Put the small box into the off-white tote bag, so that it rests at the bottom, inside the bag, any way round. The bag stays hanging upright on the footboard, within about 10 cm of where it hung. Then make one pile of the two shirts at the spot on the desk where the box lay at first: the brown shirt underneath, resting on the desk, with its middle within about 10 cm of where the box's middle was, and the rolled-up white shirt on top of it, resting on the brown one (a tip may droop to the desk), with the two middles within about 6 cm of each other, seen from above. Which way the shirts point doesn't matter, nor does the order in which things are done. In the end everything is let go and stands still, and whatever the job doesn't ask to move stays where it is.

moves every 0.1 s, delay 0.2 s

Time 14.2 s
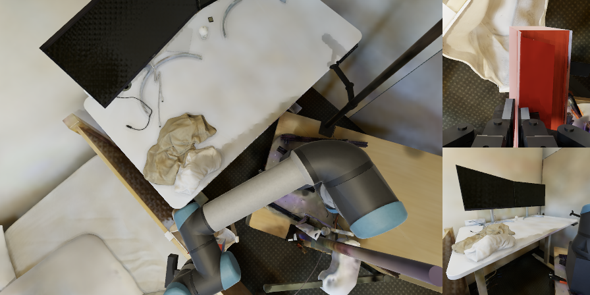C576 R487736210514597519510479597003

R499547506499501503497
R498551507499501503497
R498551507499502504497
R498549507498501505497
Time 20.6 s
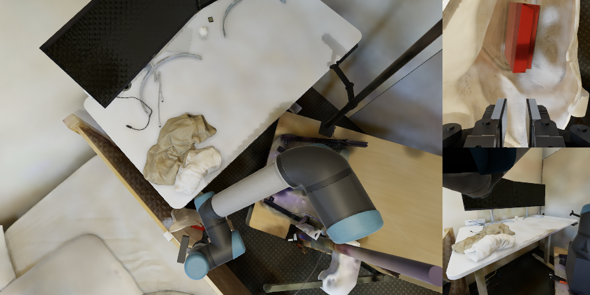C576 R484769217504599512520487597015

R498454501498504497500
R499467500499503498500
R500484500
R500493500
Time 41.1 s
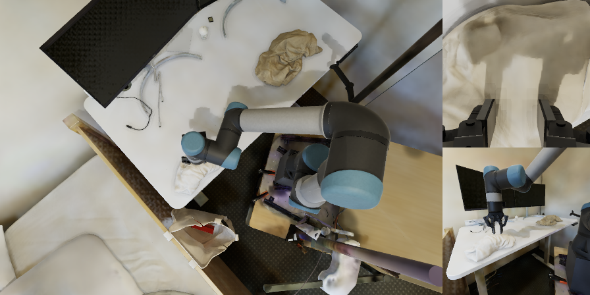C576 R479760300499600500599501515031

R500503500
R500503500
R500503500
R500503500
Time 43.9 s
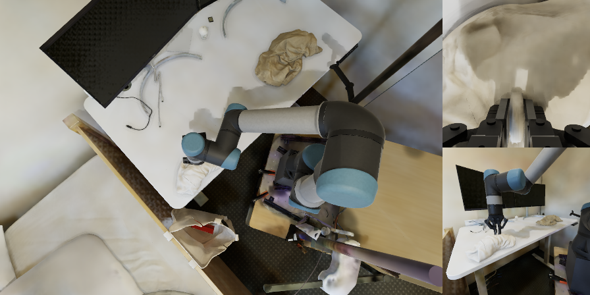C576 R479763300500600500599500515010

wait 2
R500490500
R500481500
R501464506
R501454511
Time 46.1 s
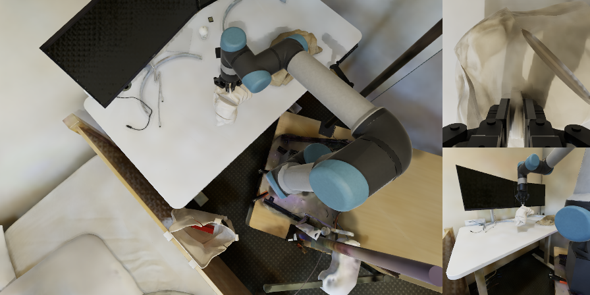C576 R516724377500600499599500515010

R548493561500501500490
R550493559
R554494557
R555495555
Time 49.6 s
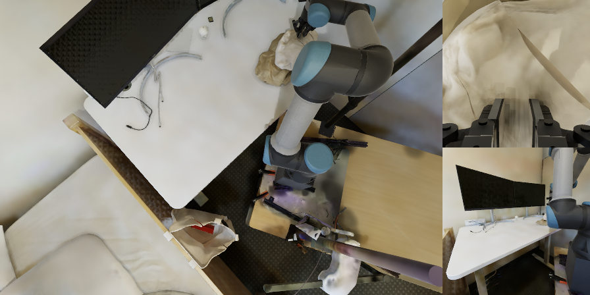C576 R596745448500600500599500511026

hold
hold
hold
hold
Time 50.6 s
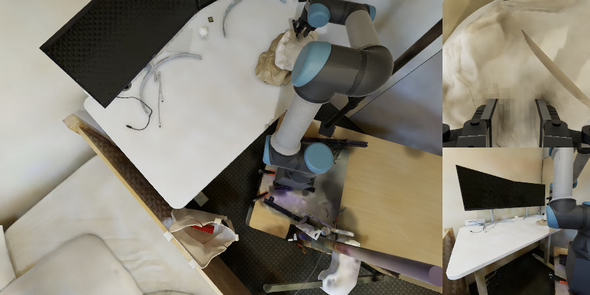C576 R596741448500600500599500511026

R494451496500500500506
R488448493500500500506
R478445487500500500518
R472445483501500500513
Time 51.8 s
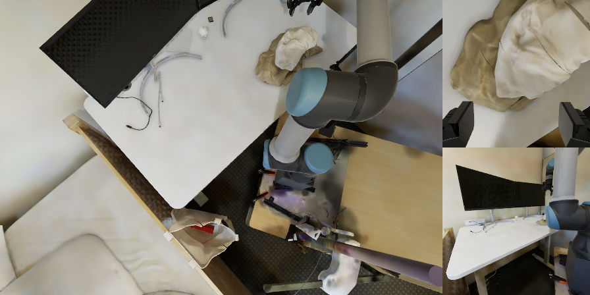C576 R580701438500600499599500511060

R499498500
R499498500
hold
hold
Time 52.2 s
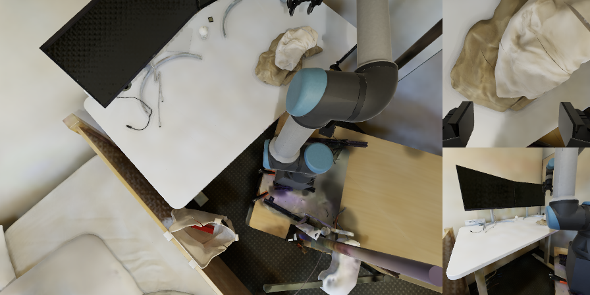C576 R580701438500600499599500512060

hold
hold
hold
hold
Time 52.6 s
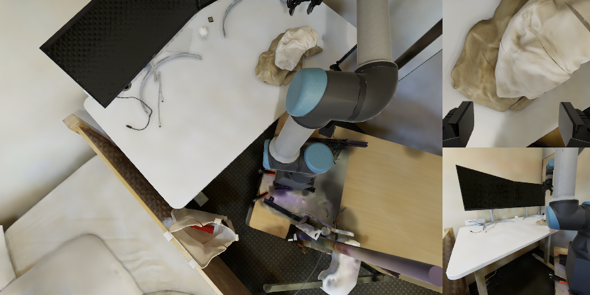C576 R580700438500600500599500512060

hold
hold
hold
hold
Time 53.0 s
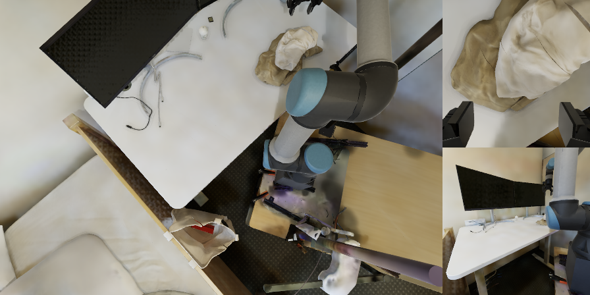C576 R580700438500600500599500512060

done
